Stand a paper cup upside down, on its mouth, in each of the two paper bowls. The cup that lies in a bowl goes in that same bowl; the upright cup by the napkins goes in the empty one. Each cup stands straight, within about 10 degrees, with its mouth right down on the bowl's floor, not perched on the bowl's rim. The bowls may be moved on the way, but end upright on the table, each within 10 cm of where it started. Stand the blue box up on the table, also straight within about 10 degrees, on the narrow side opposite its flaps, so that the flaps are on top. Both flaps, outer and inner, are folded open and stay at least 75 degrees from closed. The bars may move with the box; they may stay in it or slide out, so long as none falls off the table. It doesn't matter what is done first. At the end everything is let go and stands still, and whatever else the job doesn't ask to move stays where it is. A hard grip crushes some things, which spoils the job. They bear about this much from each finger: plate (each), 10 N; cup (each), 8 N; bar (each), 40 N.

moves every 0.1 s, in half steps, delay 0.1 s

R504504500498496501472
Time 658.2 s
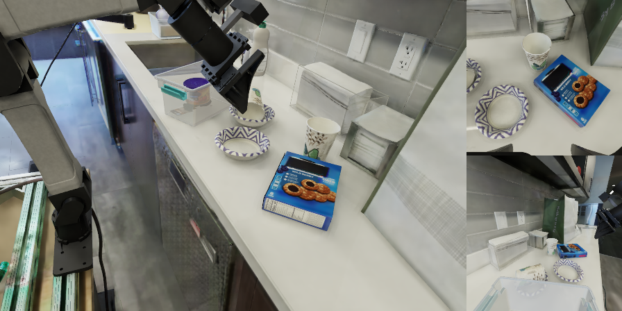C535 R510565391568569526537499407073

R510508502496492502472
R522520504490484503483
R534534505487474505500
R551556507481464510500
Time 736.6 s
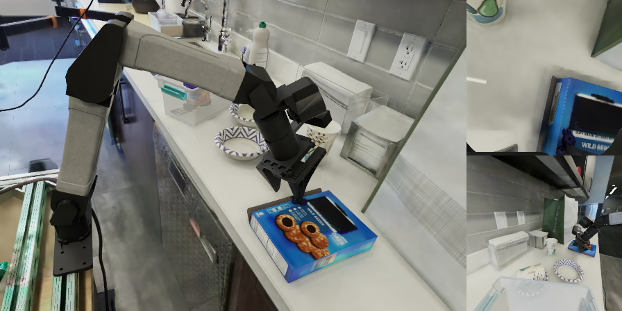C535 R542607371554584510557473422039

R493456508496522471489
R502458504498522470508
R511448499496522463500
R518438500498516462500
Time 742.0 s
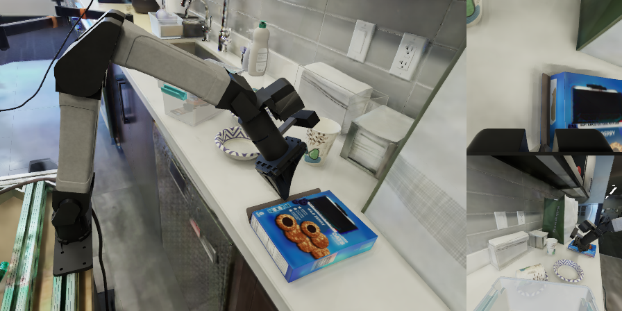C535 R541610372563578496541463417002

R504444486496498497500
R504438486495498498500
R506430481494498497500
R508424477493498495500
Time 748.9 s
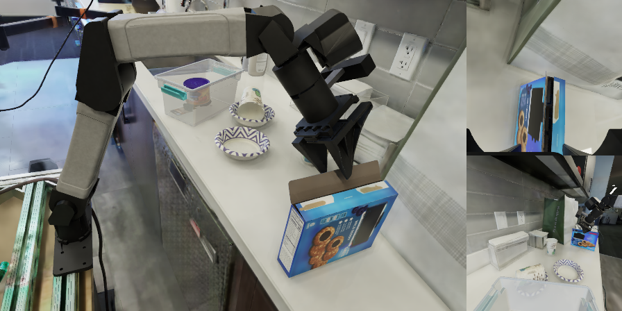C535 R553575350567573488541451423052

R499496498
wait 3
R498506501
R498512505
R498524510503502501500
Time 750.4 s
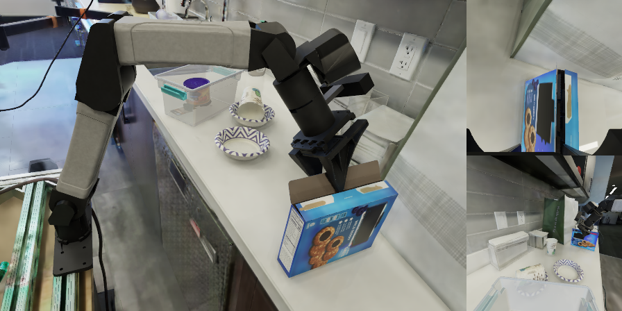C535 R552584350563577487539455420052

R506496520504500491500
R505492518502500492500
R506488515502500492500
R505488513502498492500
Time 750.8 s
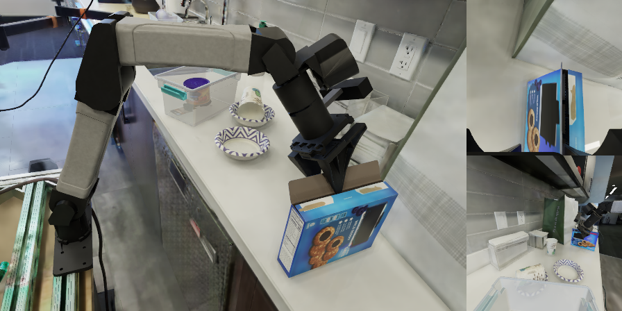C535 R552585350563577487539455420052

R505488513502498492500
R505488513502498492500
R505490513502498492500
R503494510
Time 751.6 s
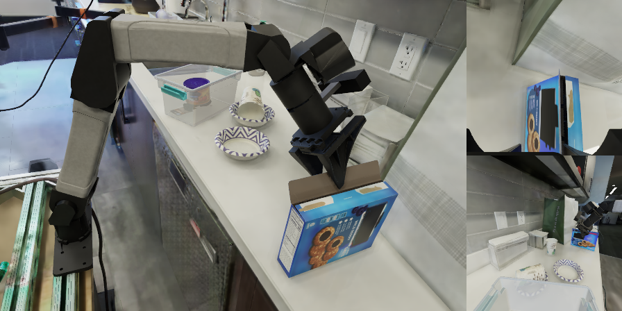C535 R553582352567574488537454419052

R498504501
R498504501
R498504501
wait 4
R502506499499500503500
R502512499
R504522498498500505500
R505534497499500507500
R508540494500500504500
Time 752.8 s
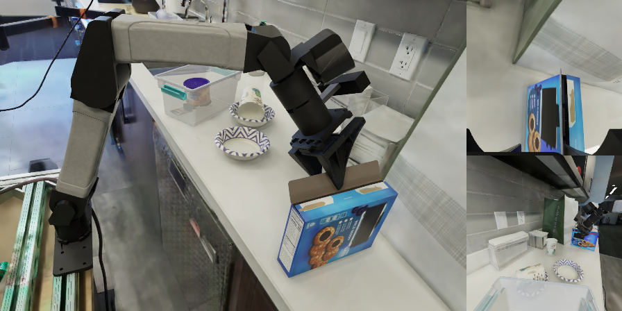C535 R553583352566574488537454419052

R509548491
R509542486499500503500
R507540487
R509534482499498507500
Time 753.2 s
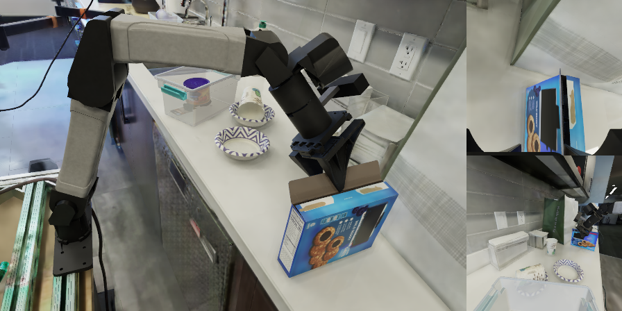C535 R553584352568572487535452419052

R512528476500498509500
R511518474500498509500
R509506475500498509500
R510494477498498510523
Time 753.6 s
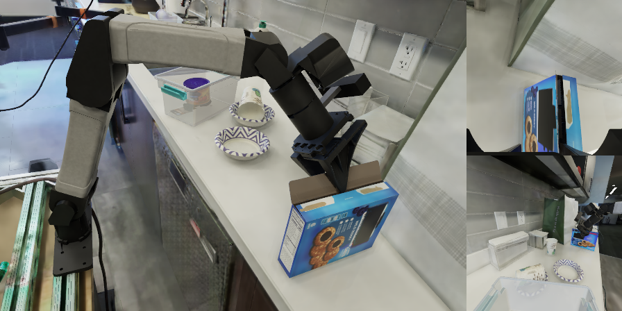C535 R554583350569572488535454418052

R510486481497496511523
R510490481497496511512
R507502478496496514500
R506524472497496515500
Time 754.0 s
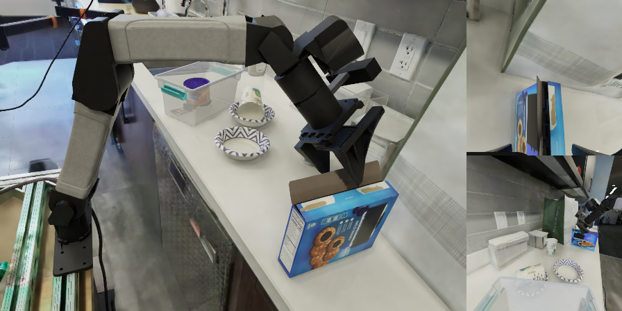C535 R556576348571570488533452418075

R509540466498496517500
R511546465498496517500
R513544468497496515500
R509528484498496513500
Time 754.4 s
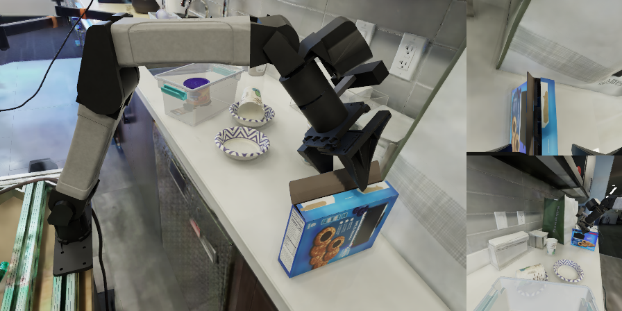C535 R556578344568572488534454418075

R506516494498496510500
R502494508498496508500
R496480518498496508500
R491470525498496510500
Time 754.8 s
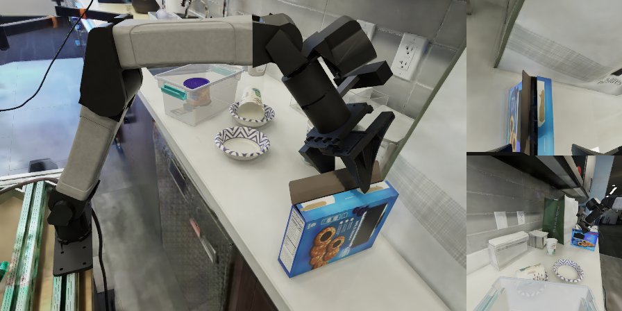C535 R556574344569571488534453418075

R486468534498496513500
R486484533499498514500
R484502525499500519500
R484528508498504522500
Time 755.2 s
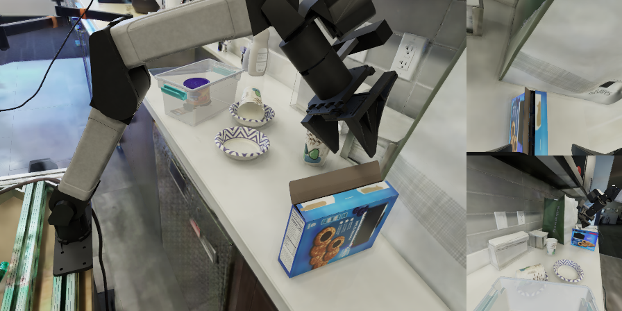C535 R556562351573568491535452419075

R489540497496504522500
R491548491495504521500
R495542491495504516500
R500536491496504514500
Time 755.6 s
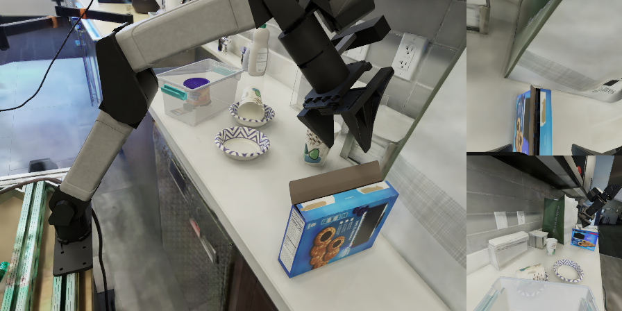C535 R554563351570571491537454419075

R501536493496504514500
R502534495497504511500
R503524496498502508500
R499506498
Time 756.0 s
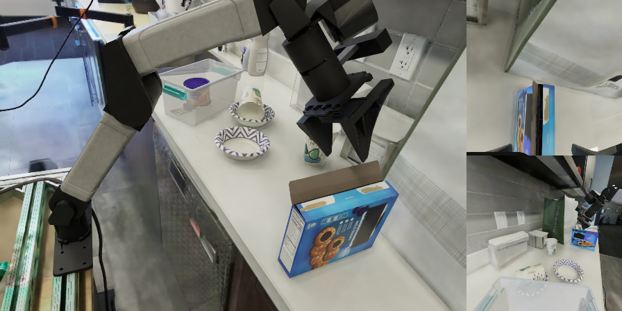C535 R555567350566575489538455419075

hold
R501496502
R503496501
R503496501
R503496501
R503496501
R503496501
hold
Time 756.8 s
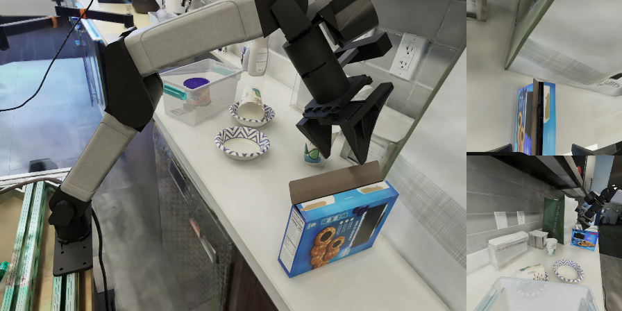C535 R554568350565575488538454419075

hold
hold
hold
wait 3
R498506508500500500478
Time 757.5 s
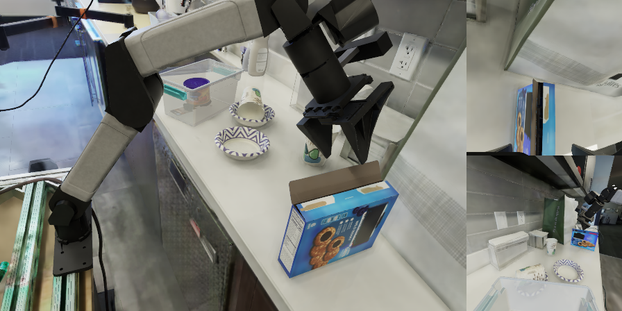C535 R554567350565575488538454419075

R496512514500500500478
R492526520500500500490
R487528523500500496509
R487508514500502487500
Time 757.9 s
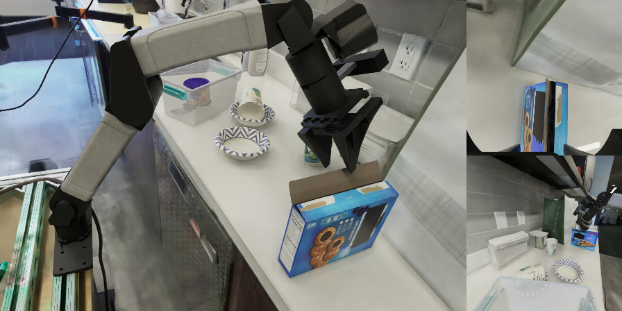C535 R553578353558581490544458420053

R495482503501504477500
R505466497501506472500
R508468494500504475500
R507474492499504478500
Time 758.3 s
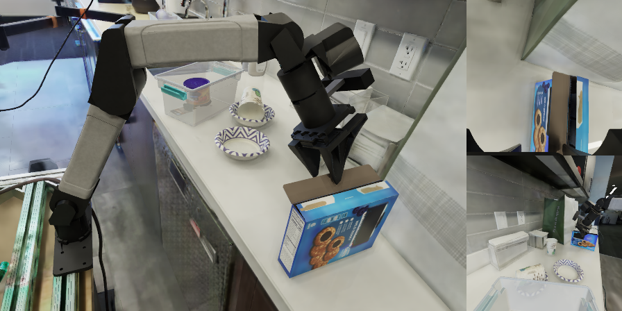C535 R552582354560579490542457420052

R502480492500504482500
R497480490501504484500
R495480491501504486500
R495484491501504488500
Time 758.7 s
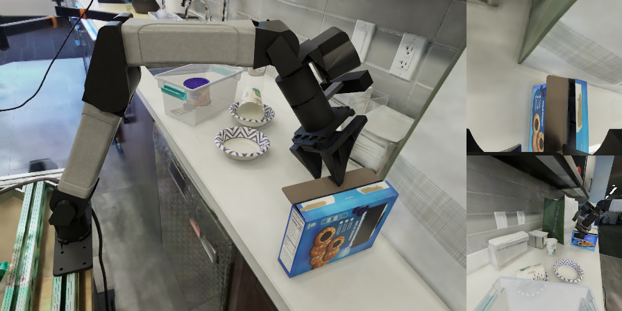C535 R553583354563577489541455420052

R493490490501504488500
R493490490502504490500
R491488491501502493500
R489490492
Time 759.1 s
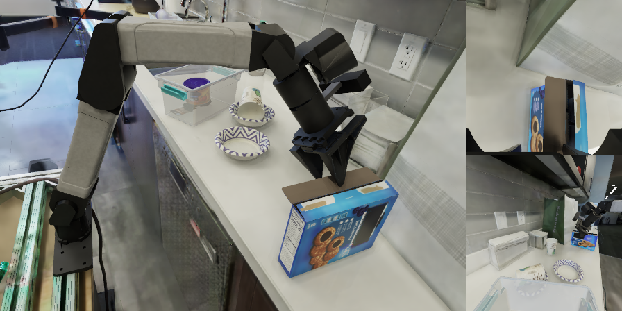C535 R554583354565575489539454420052

R489488492
R489490492
R489488492
R491490496
R491490496
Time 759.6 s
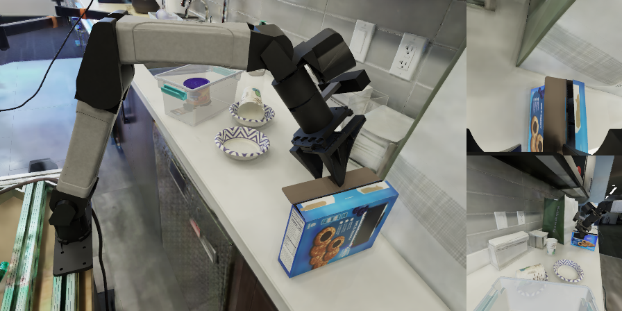C535 R553583354566574489539454420052

R494490497
R496490497
R498490496
R501494497
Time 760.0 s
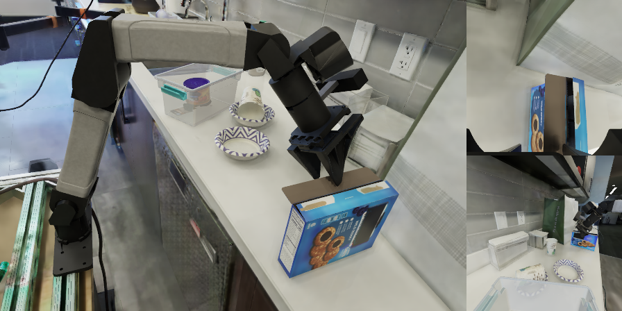C535 R552582354566574489539454420052

R501496497
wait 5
R504500500500502500500
R508504498500504500500
R510506497
R513508495500506500500
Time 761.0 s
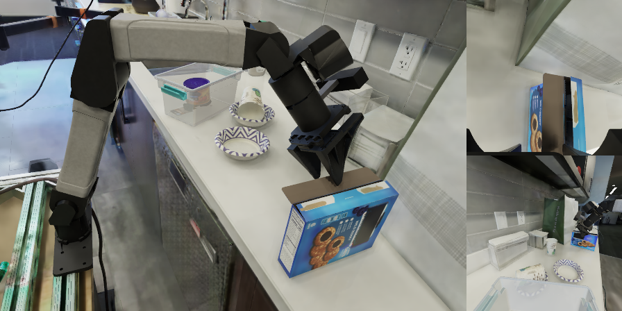C535 R552582354566574489538454419052

R513508495498506501500
R513506495
R513506495
R512510496
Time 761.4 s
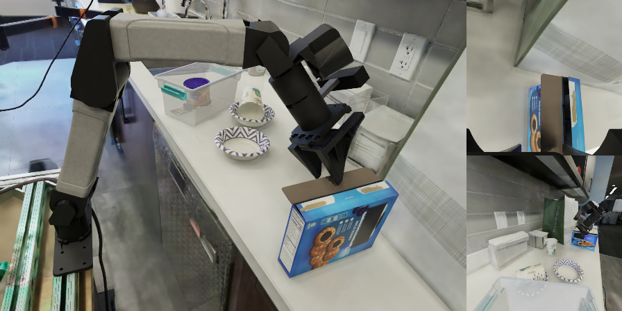C535 R552581354567573488536454419052

R512516496
R510516497
R510518497
R506520499498500505500
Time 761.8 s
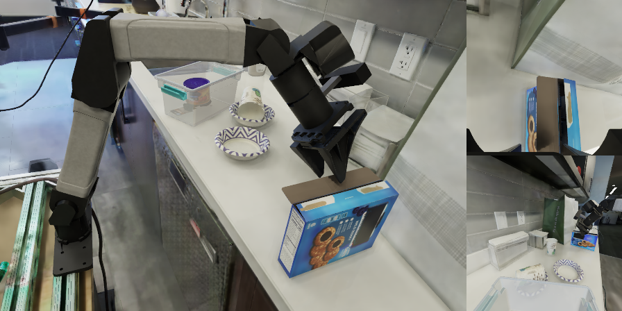C535 R554581353568573487535453419052

R502518499
R500508500
hold
hold
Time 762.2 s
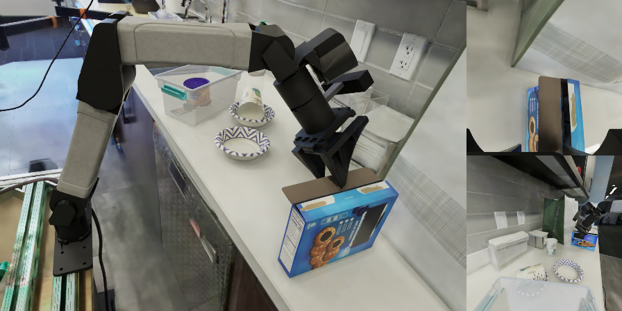C535 R554583353566574487536454419052

hold
R500506500501500502500
R501512502500500504500
R502522499
R504530498501498506500
R500534491499498503500
R497540486501496502500
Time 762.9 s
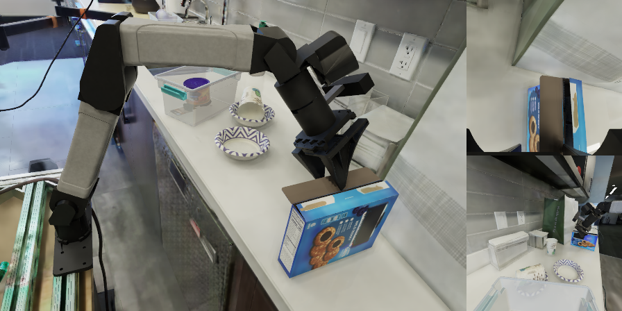C535 R554584353565575487536454419052

R498538483
R494540485502494504500
R495536482504494507500
R493534483505494509500
